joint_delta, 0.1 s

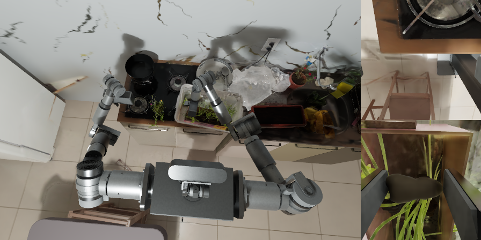R joints 163 -112 -117 -48 23 119 -42, 464 2 165, -1 0 -100, 99 -13 -1, 37. L joints -124 -75 115 -113 -37 134 -40, 459 423 165, -1 1 -100, -2 -100 -1, 80. Camera -9 47 1308, 33 2 -94, 8 -100 0

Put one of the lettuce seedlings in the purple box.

R471510488487495483501497
